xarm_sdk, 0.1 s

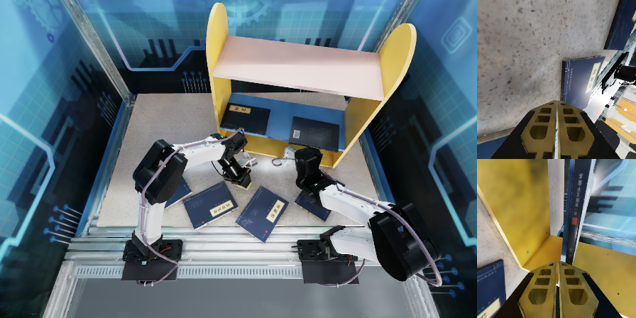R 334 -278 137, 85 -38 -35, 36 -5 93, 0. L 228 -25 41, -36 -49 -80, -45 -66 61, 0. Camera -113 1 849, 50 0 -86, 0 -100 -1
right.set_servo_cartesian([333.8, -278.5, 136.6, 110.8, 5.6, 68.0])
right.set_gripper_position(0)
left.set_servo_cartesian([228.2, -24.9, 41.1, 142.7, 1.0, -35.2])
left.set_gripper_position(0)

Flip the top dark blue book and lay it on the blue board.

right.set_servo_cartesian([341.4, -275.8, 150.9, 108.6, 4.2, 68.3])
